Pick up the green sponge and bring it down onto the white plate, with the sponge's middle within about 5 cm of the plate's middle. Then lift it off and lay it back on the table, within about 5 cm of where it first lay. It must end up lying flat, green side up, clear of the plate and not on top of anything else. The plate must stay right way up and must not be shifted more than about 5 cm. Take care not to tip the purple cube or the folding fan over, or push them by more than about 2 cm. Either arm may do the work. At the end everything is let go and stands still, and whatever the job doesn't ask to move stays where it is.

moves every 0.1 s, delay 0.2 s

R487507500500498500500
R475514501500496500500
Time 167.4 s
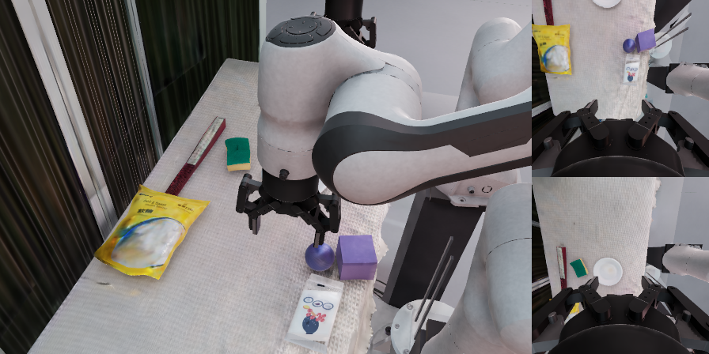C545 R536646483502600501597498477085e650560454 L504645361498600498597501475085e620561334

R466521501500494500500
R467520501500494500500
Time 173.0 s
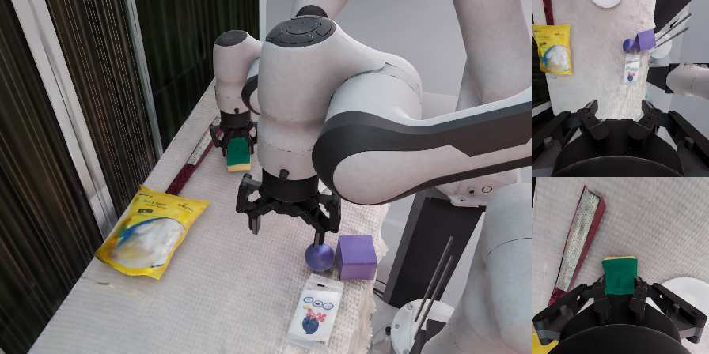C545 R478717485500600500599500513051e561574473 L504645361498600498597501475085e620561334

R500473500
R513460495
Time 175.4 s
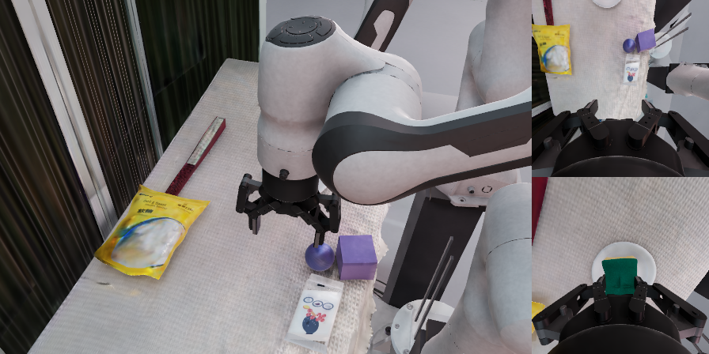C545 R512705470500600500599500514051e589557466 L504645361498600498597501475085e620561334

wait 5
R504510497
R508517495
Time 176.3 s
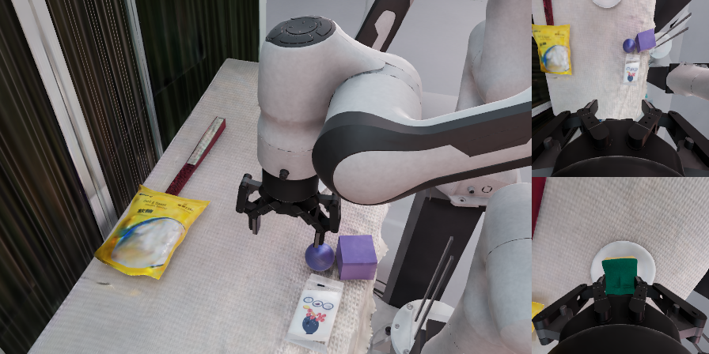C545 R514706470500600499599500513051e589557466 L504645361498600498597501475085e620561334

R499509500
R499509500
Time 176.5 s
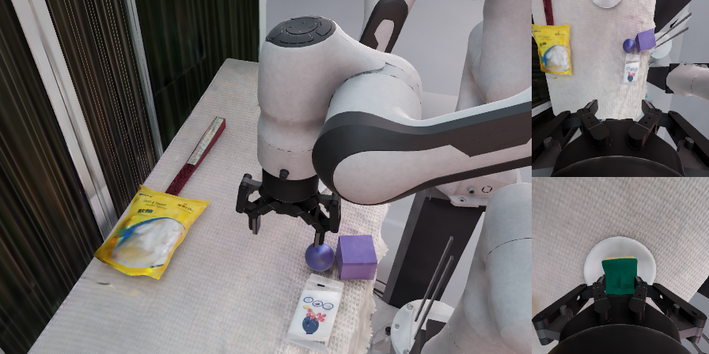C545 R515710469500600499599500513051e586558466 L504645361498600498597501475085e620561334

R499512500
R498510501
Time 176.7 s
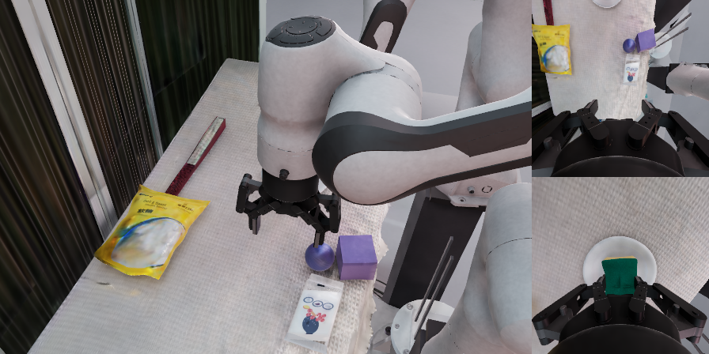C545 R515711468500600499599500513051e585558466 L504645361498600498597501475085e620561334

R498508502
R498508501
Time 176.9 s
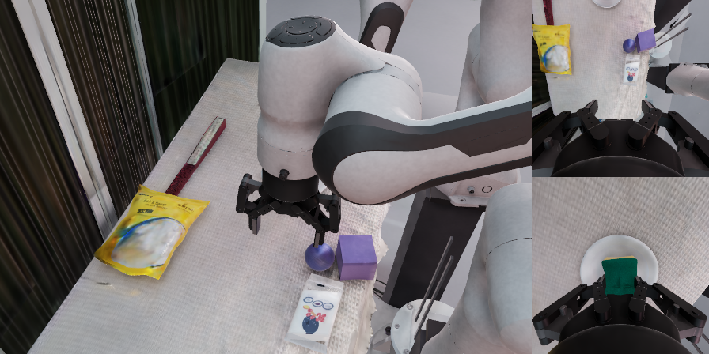C545 R516714468500600499599500513051e582559466 L504645361498600498597501475085e620561334

R499509501
R498506500
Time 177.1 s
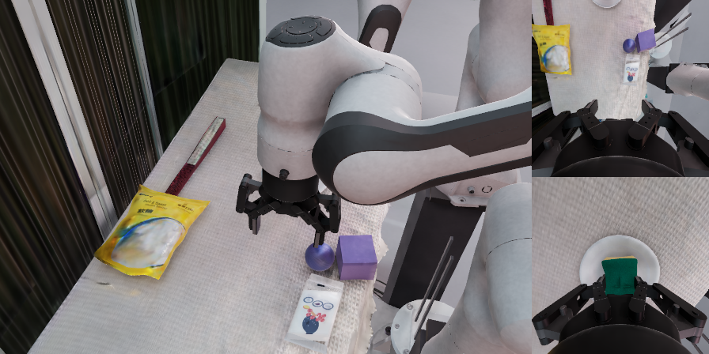C545 R515715468500600499599500513051e581560467 L504645361498600498597501475085e620561334

R498503501
R498502501
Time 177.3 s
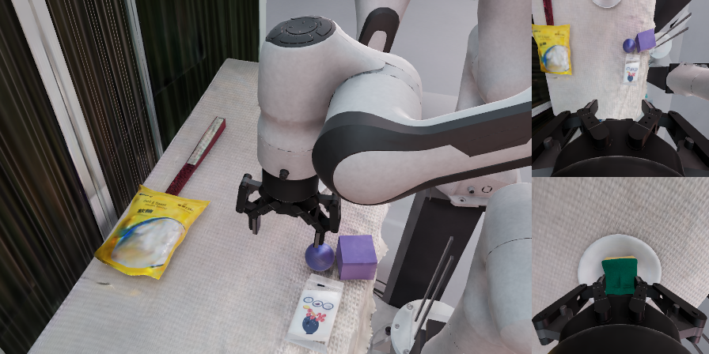C545 R515716468500600499599500513051e580560467 L504645361498600498597501475085e620561334

R499502501
R499502501
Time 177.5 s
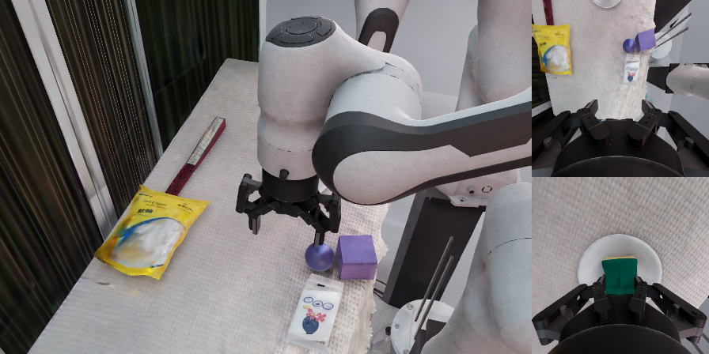C545 R515716468500600499599500513051e579561467 L504645361498600498597501475085e620561334

hold
hold
hold
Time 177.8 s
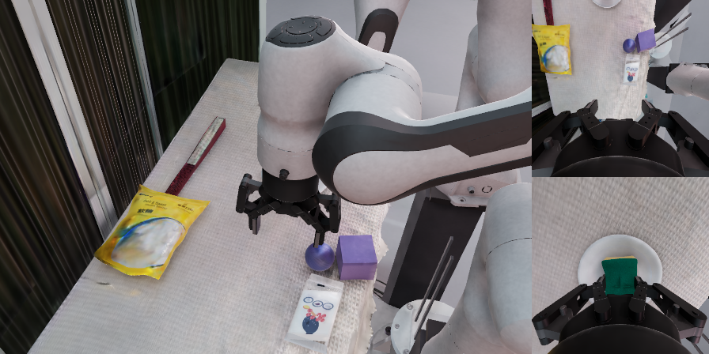C545 R515716468500600500599500513051e579561467 L504645361498600498597501475085e620561334

hold
hold
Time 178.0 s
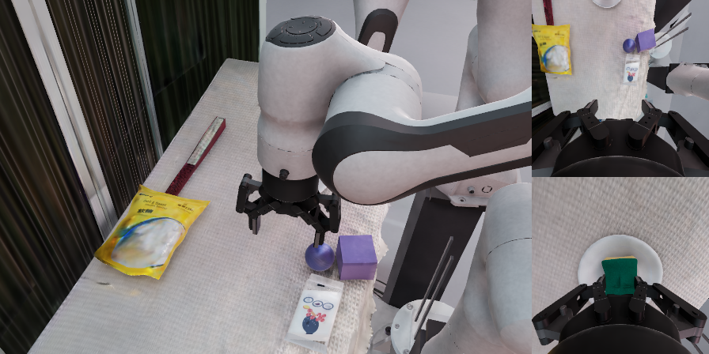C545 R515717469500600500599500513051e579561467 L504645361498600498597501475085e620561334

R500485500
R500469500
R486457507
R473458513
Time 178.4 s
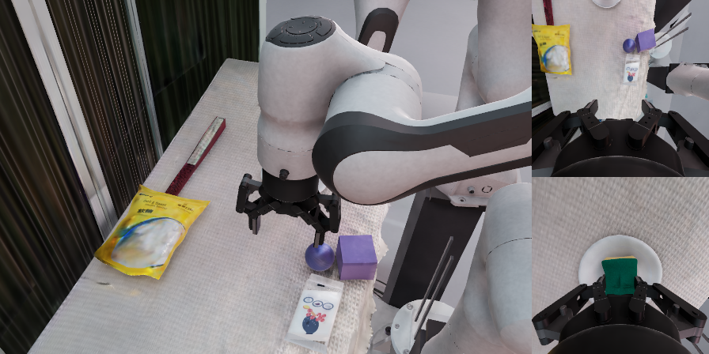C545 R514714469500600500599500513051e582560466 L504645361498600498597501475085e620561334

R464479516
R467493515
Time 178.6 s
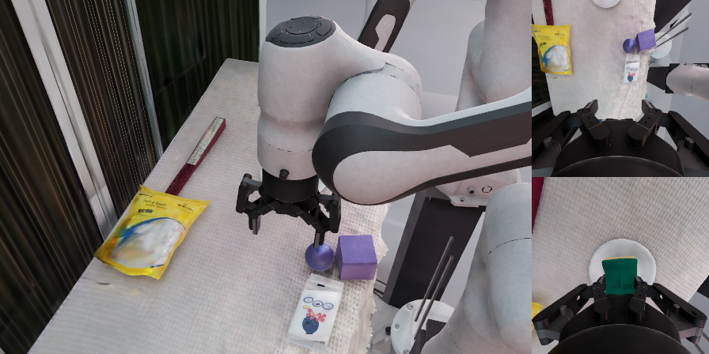C545 R511705470499600500599501513051e588557466 L504645361498600498597501475085e620561334

R470500512
R479498509
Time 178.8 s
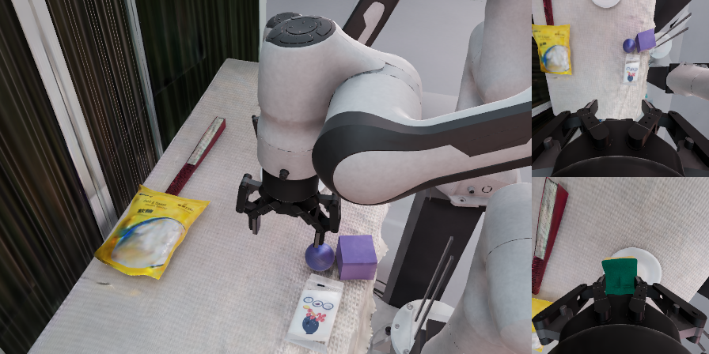C545 R503701474499600500599501513051e587557467 L504645361498600498597501475085e620561334

R478498510
R475503510
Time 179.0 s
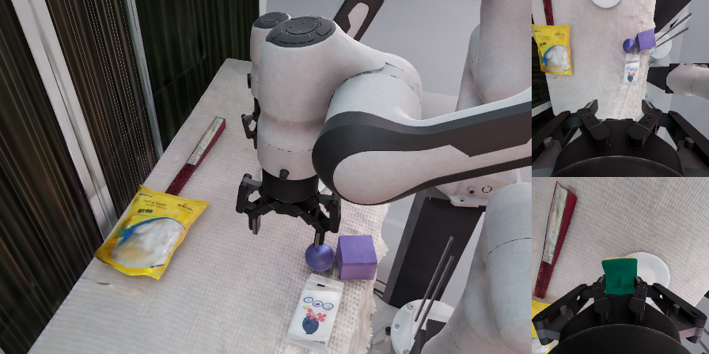C545 R497701477500600500599500513051e582559468 L504645361498600498597501475085e620561334

R467506514
R477504510
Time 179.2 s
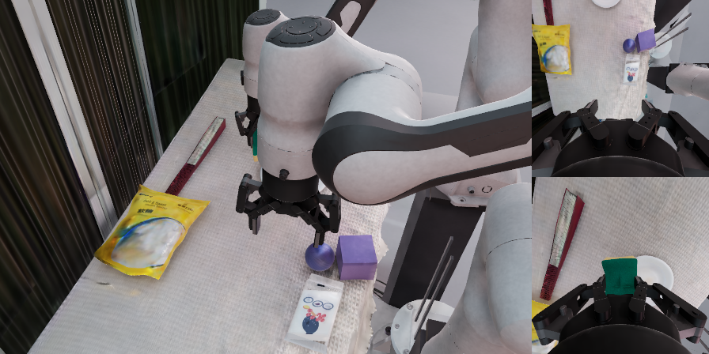C545 R493701478500600500599501513051e579561469 L504645361498600498597501475085e620561334

R482508507
R484513505
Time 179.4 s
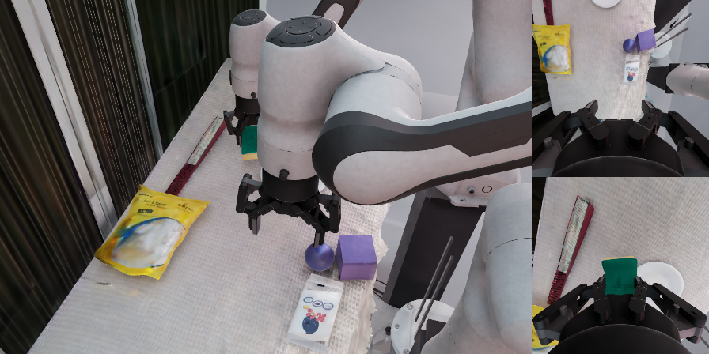C545 R486703482500600500599500513051e574564470 L504645361498600498597501475085e620561334

R481517507
R484514507
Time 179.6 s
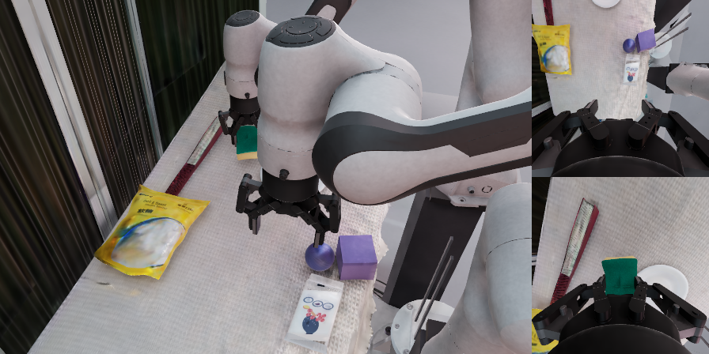C545 R483705483500600500599500513051e571566471 L504645361498600498597501475085e620561334

R490505504
R496505501
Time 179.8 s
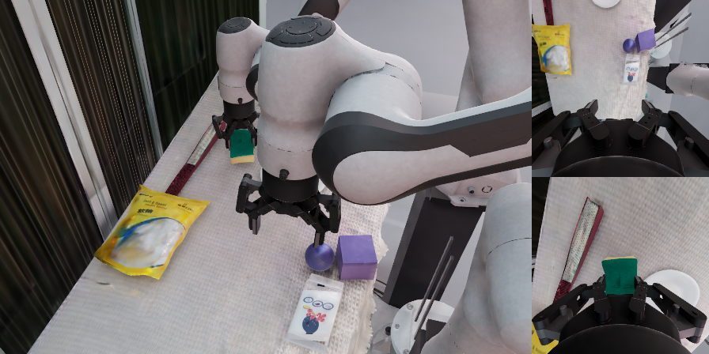C545 R479709485500600500599500513051e566569472 L504645361498600498597501475085e620561334

R500508499
R501509499
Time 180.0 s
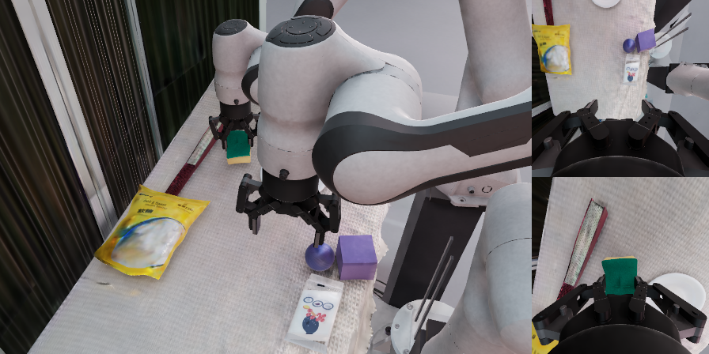C545 R478711485500600500599500513051e564571473 L504645361498600498597501475085e620561334

R499506499
R499504499
